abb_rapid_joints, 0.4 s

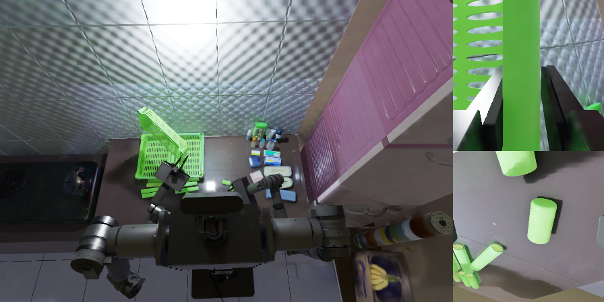R joints 101 -92 -101 -103 31 102 88, 281 -81 61, 5 51 -86, -92 -32 -24, 80. L joints -63 -86 126 -116 23 -22 5, 418 153 318, 72 -57 41, -50 -82 -26, 15. Camera -132 -33 1419, 46 -2 -89, -4 -100 0
T_ROB_R: MoveAbsJ [101.0,-91.7,-101.1,-102.5,30.6,102.0,88.0], vmax, fine, tool0;
T_ROB_R: g_MoveTo 80.0;
T_ROB_L: MoveAbsJ [-63.5,-85.9,125.6,-116.1,22.6,-22.5,4.8], vmax, fine, tool0;
T_ROB_L: g_MoveTo 15.0;

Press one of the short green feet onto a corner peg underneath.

T_ROB_R: MoveAbsJ [110.9,-94.5,-106.9,-94.7,29.4,112.1,102.4], vmax, fine, tool0;
T_ROB_L: g_MoveTo 0.0;
